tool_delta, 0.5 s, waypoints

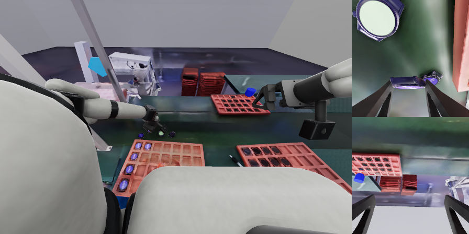R 305 195 255, 0 82 57, -100 2 -3, 89. L -173 550 418, -29 96 6, -38 -6 -92, 42. Base. Camera 598, 0 71 70, 100 -1 0

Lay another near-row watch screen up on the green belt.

R500500500500500500501 L502499509502497491495 B500500500
